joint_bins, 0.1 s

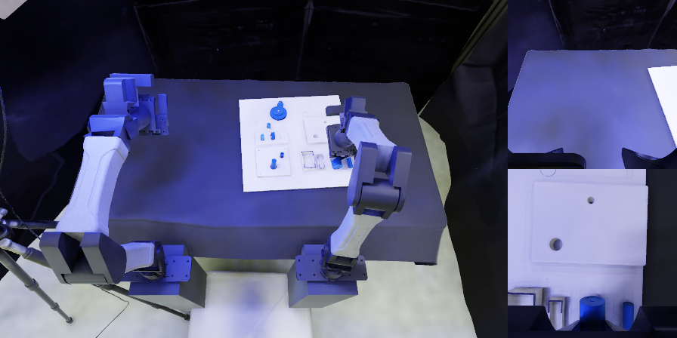R joints -9 102 67 -35 -4 -14, 346 -304 36, 34 2 -94, 9 -100 1, 28. L joints 0 73 72 -41 0 1, 340 247 227, 74 0 -67, -2 -100 -2, 73. Camera -162 -27 917, 47 0 -88, -1 -100 0

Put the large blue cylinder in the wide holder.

131 122 135 117 129 131 0 128 128 128 128 128 128 253
